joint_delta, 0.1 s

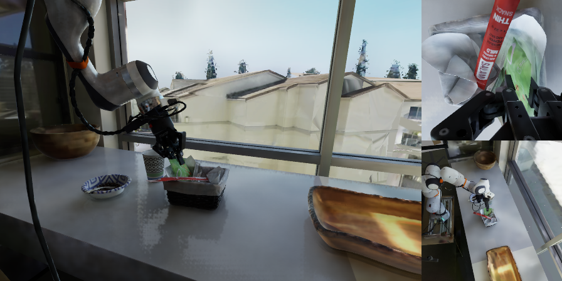R joints -6 2 11 -136 -41 131 26, 500 -53 116, 5 -47 -88, -11 87 -48, 18. Camera -7 -470 343, 84 49 -23, 51 -86 1

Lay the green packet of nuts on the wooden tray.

R500494500496499500503499
